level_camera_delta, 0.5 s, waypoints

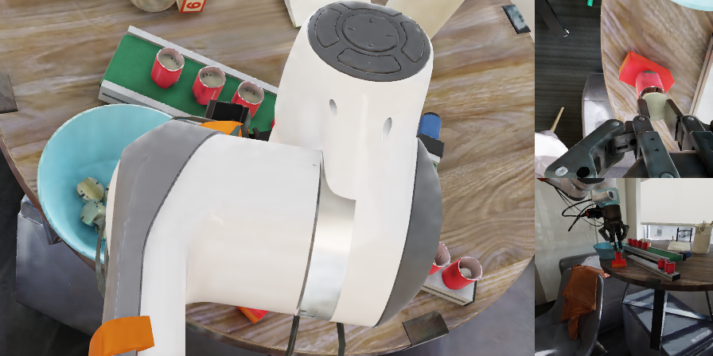R 228 624 235, 20 98 -4, 24 -1 97, 22. Camera 711, 28 85 45, 95 -31 0

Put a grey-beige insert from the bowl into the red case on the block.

R497504501500500500478
